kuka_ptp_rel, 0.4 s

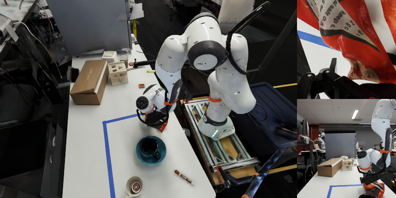R joints 9 24 -29 -147 -51 153 106, 324 -217 31, -27 -46 -84, 92 14 -37, 85. Camera 469 434 899, -11 -66 -74, -99 17 0

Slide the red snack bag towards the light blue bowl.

PTP_REL {A1 -0.09, A2 0.03, A3 0.02, A4 0.02, A5 -0.54, A6 0.08, A7 0.33}
GRIP(84.6)
